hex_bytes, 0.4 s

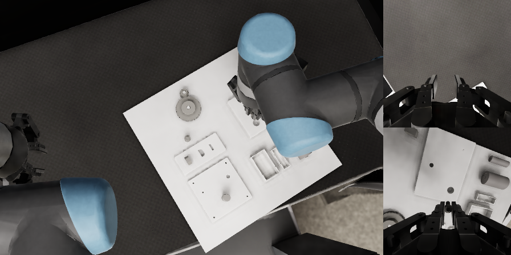R 133 722 188, 11 99 -10, 74 -15 -66, 11. L -273 608 69, 0 100 0, 6 0 100, 28. Camera 833, 0 98 21, 100 0 0

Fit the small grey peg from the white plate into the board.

74A85B7967AA804801FE9800800800800800800AC8
